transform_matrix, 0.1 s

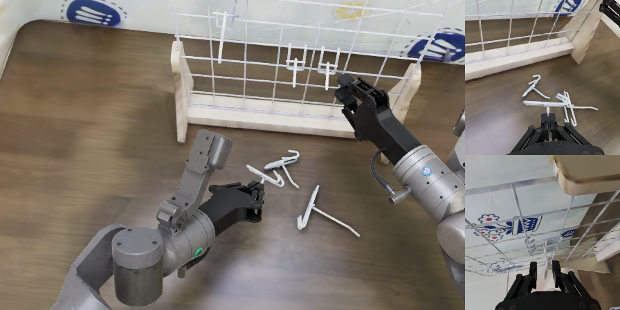R 574 -76 215, 78 61 -11, -14 -1 -99, 21. L 460 31 96, 67 -53 -53, -41 -85 33, 3. Camera 131 36 905, 42 4 -90, 10 -100 0
right matrix: 0.606 -0.136 0.783 0.574 -0.792 -0.012 0.611 -0.076 -0.073 -0.991 -0.115 0.215; gripper: 0.021
left matrix: 0.622 -0.412 0.666 0.460 0.006 -0.848 -0.529 0.031 0.783 0.333 -0.525 0.096; gripper: 0.003

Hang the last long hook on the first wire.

right matrix: 0.654 -0.074 0.753 0.550 -0.757 -0.093 0.647 -0.092 0.022 -0.993 -0.116 0.207; gripper: 0.022
left matrix: 0.684 -0.330 0.651 0.480 0.189 -0.781 -0.595 0.037 0.705 0.530 -0.472 0.120; gripper: 0.000
